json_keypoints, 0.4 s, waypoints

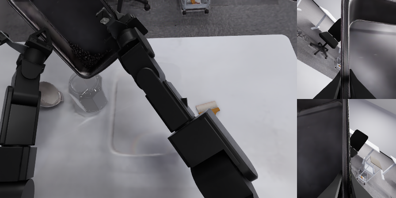R 674 72 313, 89 45 -6, 42 -78 47, 12. L 677 314 244, 100 0 0, 0 -69 72, 12. Camera 212 -64 720, 46 6 -89, 7 -100 -3
{"right": {"points": [567.2, 18.1, 319.8, 667.7, 84.0, 305.1, 681.2, 59.0, 320.3]}, "left": {"points": [556.8, 313.5, 244.3, 676.9, 302.8, 255.4, 676.8, 324.8, 232.4]}}

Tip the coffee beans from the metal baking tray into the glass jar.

{"right": {"points": [566.1, 19.0, 324.8, 668.5, 81.5, 314.8, 676.9, 66.1, 324.3]}, "left": {"points": [557.2, 314.5, 248.0, 677.2, 307.8, 256.1, 677.3, 321.8, 241.8]}}
